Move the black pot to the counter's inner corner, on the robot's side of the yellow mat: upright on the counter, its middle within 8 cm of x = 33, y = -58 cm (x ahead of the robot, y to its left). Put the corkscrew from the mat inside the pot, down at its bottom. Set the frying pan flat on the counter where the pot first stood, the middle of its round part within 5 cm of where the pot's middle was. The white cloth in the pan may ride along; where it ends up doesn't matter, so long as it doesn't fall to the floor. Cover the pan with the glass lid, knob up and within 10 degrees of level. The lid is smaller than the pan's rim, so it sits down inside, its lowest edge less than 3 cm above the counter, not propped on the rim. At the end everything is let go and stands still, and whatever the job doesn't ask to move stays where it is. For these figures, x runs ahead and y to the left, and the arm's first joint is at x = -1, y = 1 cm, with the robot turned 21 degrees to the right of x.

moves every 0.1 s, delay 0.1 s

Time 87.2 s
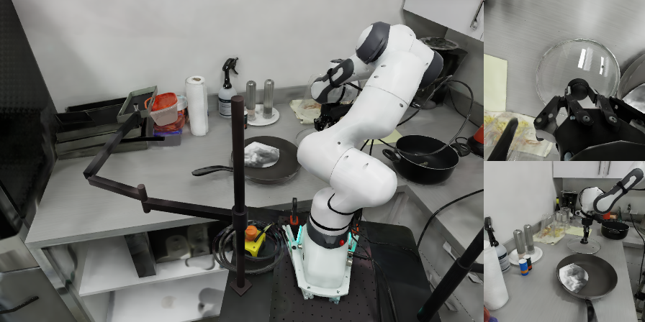C539 R595705552500600500410500456045e602576453

R493466498
R480463491
R469464482
R464472472
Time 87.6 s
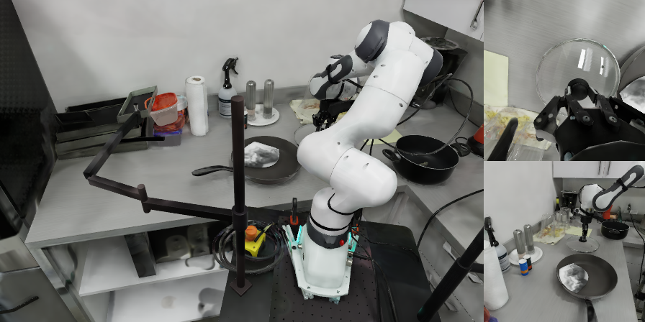C539 R592700555499600502410500456045e601574452

R460483464497499498490
R459490462497501498490
R459493463498501498490
R458494465
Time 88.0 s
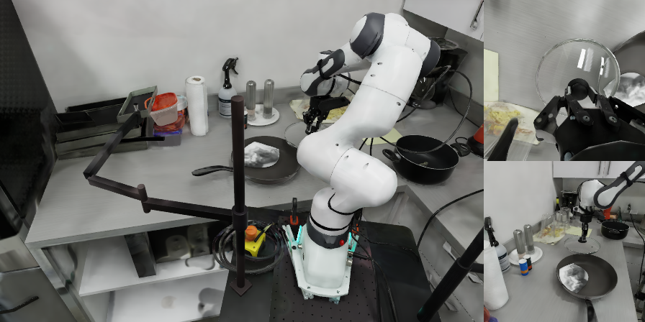C539 R580696550498600501411498455045e595569450

R458493466
R460493467500501497490
R460492467500502497490
R460492467500502497490
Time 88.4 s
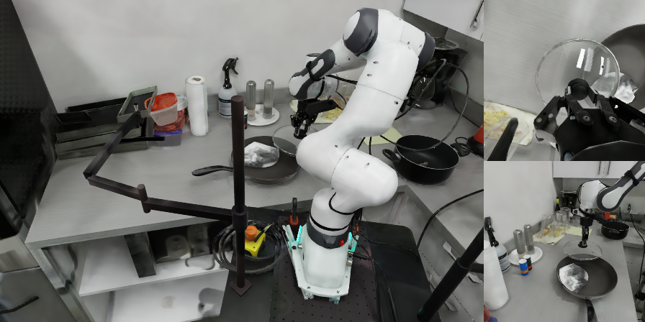C539 R566696544498600500411498454045e590565449

R461492468500502497490
R461493468500501497490
R461493468500501497490
R462494469500501497490
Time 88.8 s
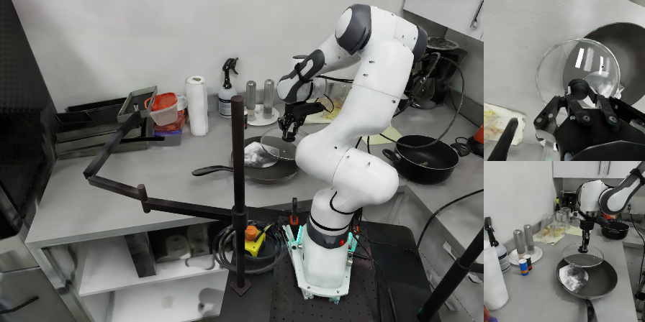C539 R552695538498600500411498454045e585562447

R462494469501502497490
R462495470501502497490
R463496470501502497490
R469508473
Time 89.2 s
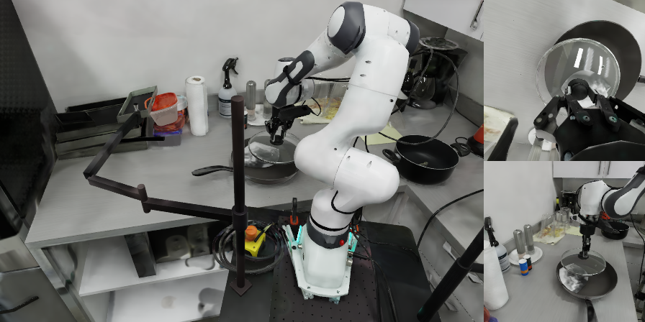C539 R538696532498600500411498455045e579560447

R474519475
R482526479
R492531486
R498531491
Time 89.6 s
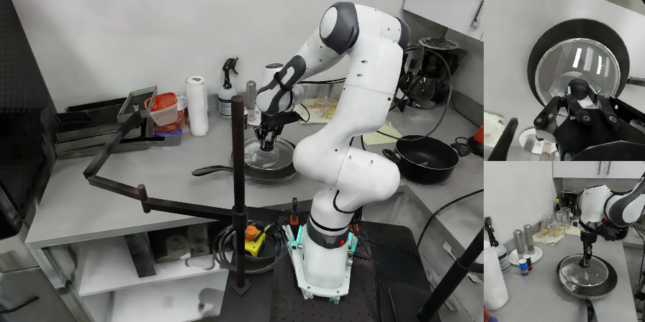C539 R529700526499600500410499456045e575561449

R502529495
R503523497
R502518498
R501514500
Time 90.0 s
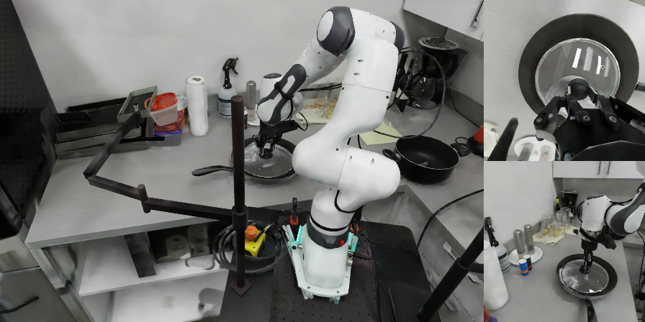C539 R529708524499600499410499456045e575564453

R501512500
R500511500
R500510500
R500509500
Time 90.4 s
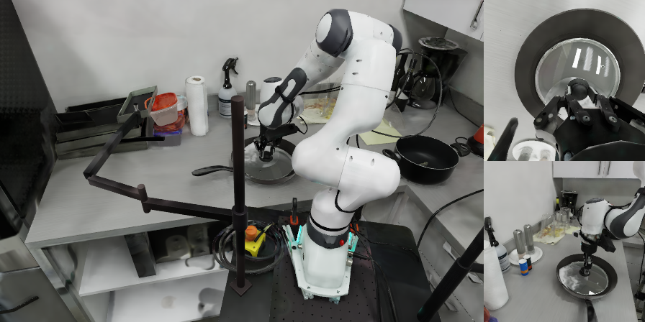C539 R529712524500600500410499456045e575566455

R500508500
R501507500
R500506500
R500506500501500500525
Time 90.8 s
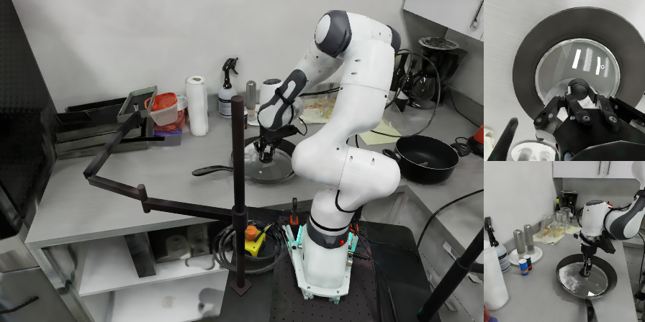C539 R529713524500600500410500456045e575567456

R500505500501500500525
R500505500501500500525
R501506498500499499518
R502507495499499499508
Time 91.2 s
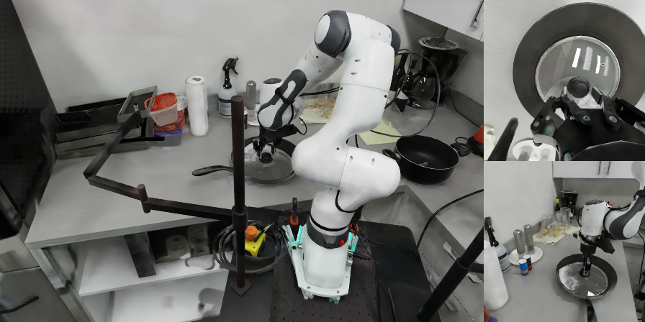C539 R528712526500600501410500456066e575567456

R501507494
R501506494
R501504496
R502501498
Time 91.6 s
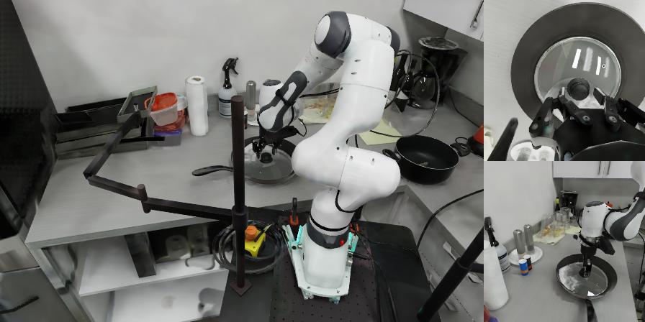C539 R528714525500600500411500455070e575568457

R502499499
R502498500
R502498500
R502498500
R502498500
R501498499
R501498499
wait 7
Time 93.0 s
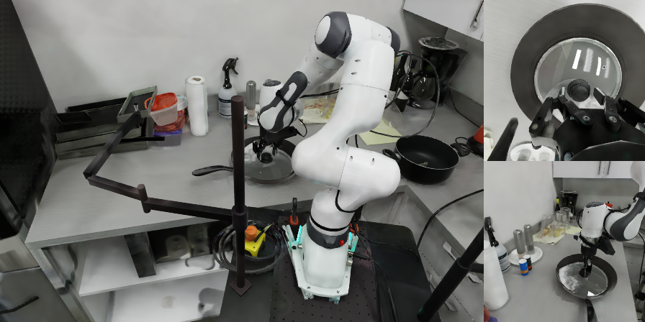C539 R529714524500600500410500456070e575568457

R500496499
R500494499
R500482499
R500472498
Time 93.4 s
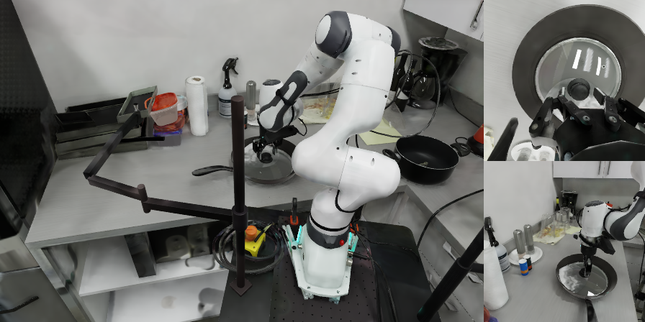C539 R529713525501600500411501455070e575567456

R500462497
R501456496
R502454494
R502454494
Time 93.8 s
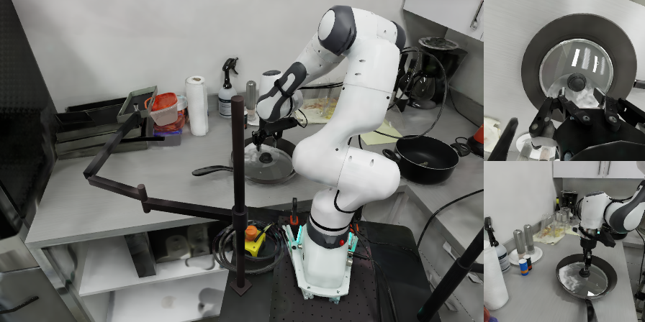C539 R528703526500600500410500456070e575562451

R503454493
R503455494
R503468495
R503481495
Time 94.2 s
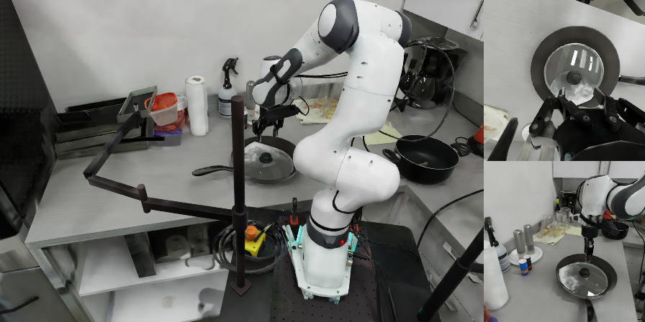C539 R528690525501600500410501456070e572556442

R502493496
R500499496
R499500498
hold
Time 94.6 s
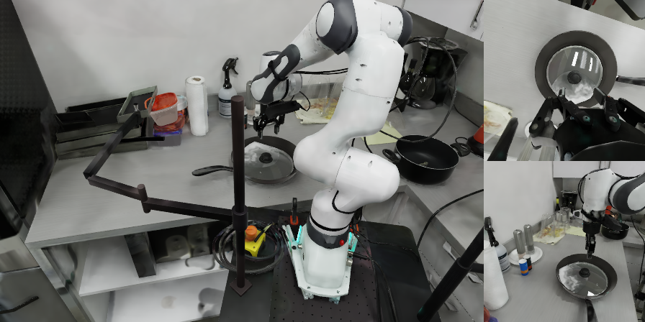C539 R529687524502600500411502455070e570554438

hold
hold
hold
hold
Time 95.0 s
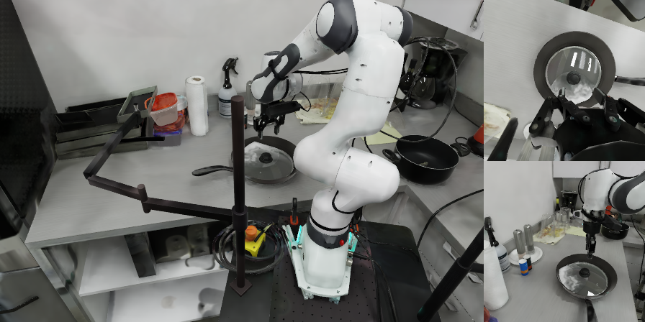C539 R529687524501600499411500455070e570554438

hold
hold
hold
hold
hold
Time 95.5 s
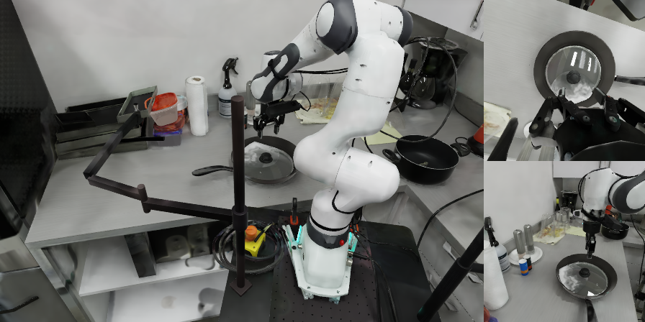C539 R529686524500600500411500455070e570553437

hold
hold
hold
hold
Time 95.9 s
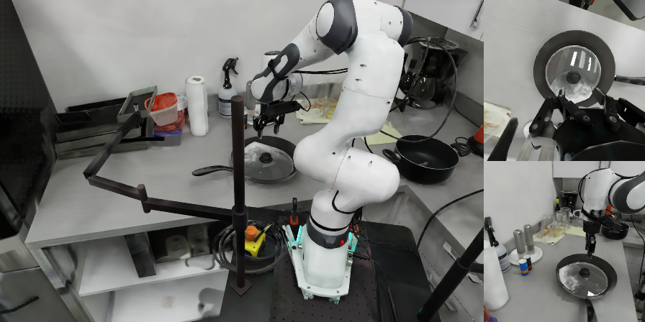C539 R529687524500600500411500455070e570553437

hold
hold
hold
hold
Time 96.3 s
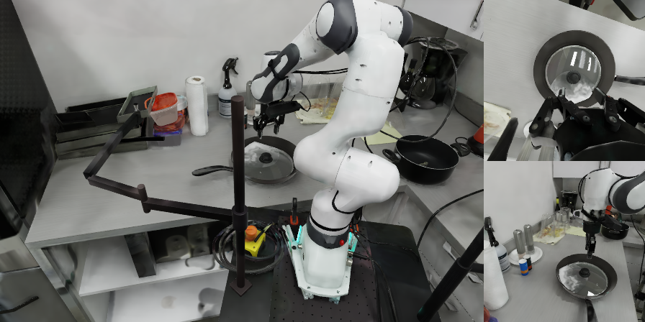C539 R529687524500600500411500455070e570553437

hold
hold
hold
hold
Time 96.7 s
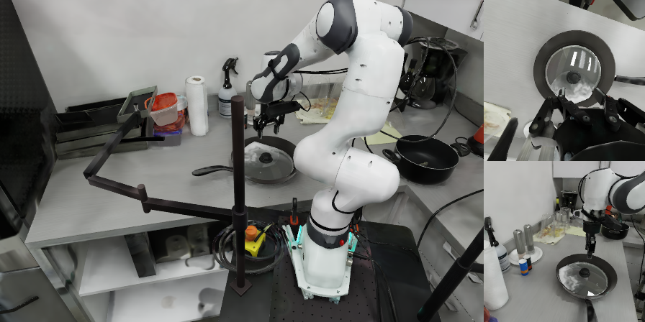C539 R529687524500600500411500455070e570553437

done
